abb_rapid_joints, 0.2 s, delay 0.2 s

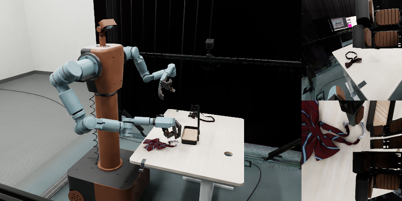R joints 124 -86 18 55 -78 -45 -64, 522 -139 66, 7 6 -100, -98 19 -6, 32, tips -73 -76 106, -76 -116 113, -54 -129 112, -14 -82 62, 5 -92 53. L joints -93 -51 -125 79 -104 -131 -17, 353 428 152, 92 2 -39, 1 -100 -3, 147, tips -81 47 121, -118 210 87, -92 222 82, -12 82 61, 8 92 53. Camera 851 -1410 766, -32 88 -34, 94 34 0
T_ROB_R: MoveAbsJ [123.6,-86.4,18.0,55.3,-77.9,-44.9,-64.5], vmax, fine, tool0;
T_ROB_R: g_MoveTo 32.0;
T_ROB_R: Set_thumb [-73.2,-75.6,106.1];
T_ROB_R: Set_index [-76.1,-115.9,113.3];
T_ROB_R: Set_middle [-54.2,-128.8,111.8];
T_ROB_R: Set_ring [-14.2,-81.9,62.0];
T_ROB_R: Set_little [5.4,-92.0,53.3];
T_ROB_L: MoveAbsJ [-93.1,-50.5,-125.2,79.4,-103.7,-131.5,-17.1], vmax, fine, tool0;
T_ROB_L: g_MoveTo 146.7;
T_ROB_L: Set_thumb [-80.7,47.0,120.7];
T_ROB_L: Set_index [-118.0,210.3,86.7];
T_ROB_L: Set_middle [-92.4,222.4,82.1];
T_ROB_L: Set_ring [-12.1,82.3,60.9];
T_ROB_L: Set_little [8.3,91.8,52.8];

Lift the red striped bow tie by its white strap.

T_ROB_R: MoveAbsJ [128.7,-88.4,15.3,48.0,-78.0,-39.4,-60.5], vmax, fine, tool0;
T_ROB_R: g_MoveTo 32.5;
T_ROB_R: Set_thumb [-73.0,-75.7,105.9];
T_ROB_R: Set_ring [-14.2,-81.8,61.7];
T_ROB_R: Set_little [5.4,-91.9,52.9];
